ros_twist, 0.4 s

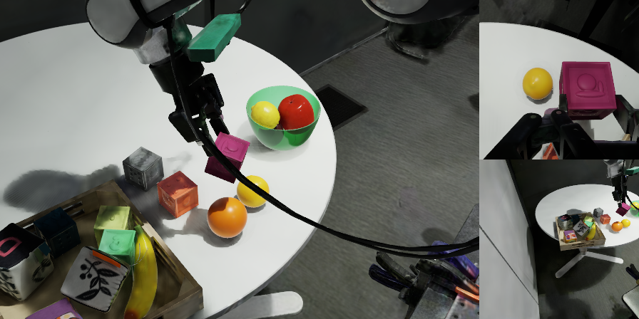R 576 -61 183, -49 -6 -87, -30 95 11, 51. Camera 121 525 824, 42 -60 -68, -82 -57 0

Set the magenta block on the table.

twist: {linear: {x: -0.091, y: -0.150, z: -0.099}, angular: {x: -0.42, y: 0.22, z: 0.94}}
gripper: {position: 0.012}
